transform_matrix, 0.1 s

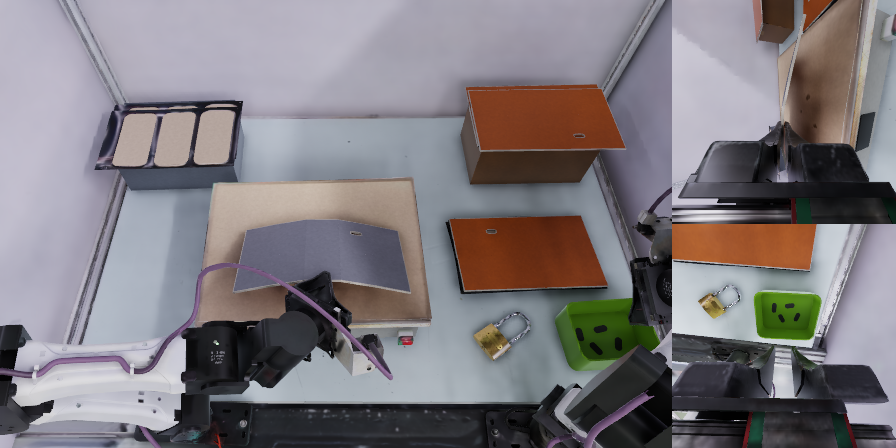R 162 -439 165, 35 6 -94, 14 -99 -1, 24. L 179 73 222, 76 -56 -34, -39 2 -92, 3. Camera -169 34 937, 54 3 -84, 4 -100 -2
right matrix: 0.926 0.142 0.350 0.162 0.131 -0.990 0.055 -0.439 0.355 -0.005 -0.935 0.165; gripper: 0.024
left matrix: -0.519 -0.393 0.759 0.179 -0.831 0.023 -0.556 0.073 0.201 -0.919 -0.338 0.222; gripper: 0.003

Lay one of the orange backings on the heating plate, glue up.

right matrix: 0.936 0.091 0.339 0.164 0.077 -0.996 0.053 -0.445 0.343 -0.024 -0.939 0.169
left matrix: -0.508 -0.344 0.790 0.180 -0.838 -0.014 -0.545 0.074 0.199 -0.939 -0.281 0.223; gripper: 0.000
